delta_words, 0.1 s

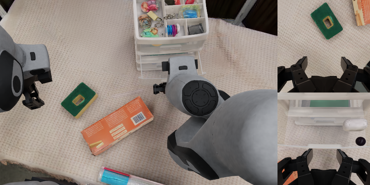R 107 759 290, -3 91 42, 100 0 8, 53. L -293 691 250, 0 100 0, 26 0 -96, 71. Camera 843, 0 94 33, 100 0 0

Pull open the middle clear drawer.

R right 2 up 3 near 13 tipnear 1 open 7 L right 0 tipaway 0 close 1
